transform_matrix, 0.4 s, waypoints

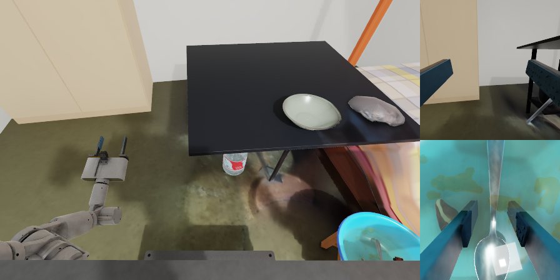R 227 -734 287, 42 -10 -90, -25 -97 -1, 38. L 645 425 624, 97 0 24, 0 -100 0, 94. Base. Camera 62 -1 1282, 66 0 -75, 0 -100 0
right matrix: 0.870 -0.253 0.423 0.227 -0.232 -0.967 -0.102 -0.734 0.435 -0.009 -0.901 0.287; gripper: 0.038
left matrix: -0.236 0.000 0.972 0.645 -0.001 -1.000 0.000 0.425 0.972 -0.001 0.236 0.624; gripper: 0.094
base: 0.000 0.000 0.000

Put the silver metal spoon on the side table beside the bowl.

right matrix: 0.869 -0.254 0.425 0.229 -0.230 -0.967 -0.109 -0.740 0.438 -0.003 -0.899 0.306
left matrix: -0.235 0.000 0.972 0.645 0.000 -1.000 0.000 0.425 0.972 0.000 0.235 0.624
